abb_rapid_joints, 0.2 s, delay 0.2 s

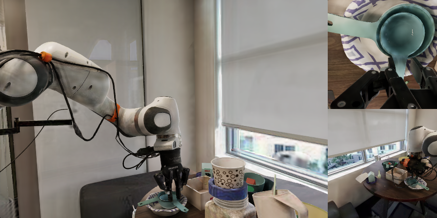R joints 16 0 -1 -120 -10 118 107, 524 109 57, 0 -15 -99, 100 8 -1, 31. Camera 162 -555 412, 44 89 -7, 89 -45 -2
MoveAbsJ [16.4,0.1,-1.0,-120.5,-10.0,118.0,106.9], vmax, fine, tool0;
g_MoveTo 31.2;

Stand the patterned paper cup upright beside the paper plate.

MoveAbsJ [16.4,0.1,-1.0,-120.7,-10.8,118.4,107.4], vmax, fine, tool0;
g_MoveTo 31.3;
